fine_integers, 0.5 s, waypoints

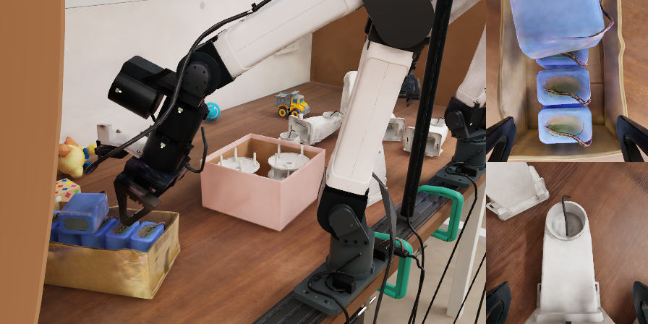R 266 -406 99, 33 -52 -79, -85 -53 0, 93. L 274 410 120, 41 21 -89, 44 -90 -1, 81. Camera -289 807 480, 61 -69 -40, -75 -66 -1
26632,-40589,9922,23710,-13069,8120,9300,27398,40968,11967,-28694,-6668,-6944,8117

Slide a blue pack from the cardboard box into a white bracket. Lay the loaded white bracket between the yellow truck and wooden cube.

26574,-40538,9832,23735,-13044,8092,9300,27004,40900,10810,-28772,-6813,-6581,8014
